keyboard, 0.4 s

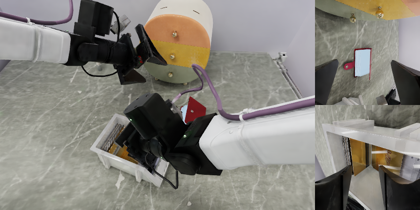R -68 445 255, -45 69 57, 68 67 -29, 49. L -8 362 456, 72 49 49, 62 -77 -14, 92. Camera 501, 2 75 66, 100 -3 0

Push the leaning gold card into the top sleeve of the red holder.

-
